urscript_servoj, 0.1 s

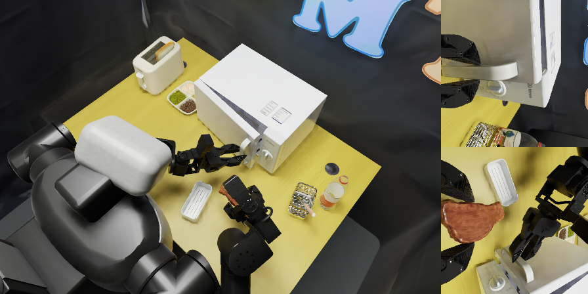R joints 6 -30 15 -150 44 54 87, 335 -113 216, 31 54 -78, 95 -22 23, 66. L joints -5 24 -36 -116 28 29 21, 499 2 152, 85 -40 -34, -43 -90 0, 24. Camera 16 -332 1194, 37 34 -86, 67 -74 -1
servoj([0.1002, -0.5155, 0.2599, -2.6140, 0.7632, 0.9366, 1.5215]) # right
rq_move(73) # right
servoj([-0.0808, 0.4242, -0.6340, -2.0163, 0.4823, 0.5080, 0.3608]) # left
rq_move(189) # left

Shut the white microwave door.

rq_move(184) # right
servoj([-0.0533, 0.4748, -0.6287, -2.0553, 0.4875, 0.4954, 0.3329]) # left
rq_move(255) # left
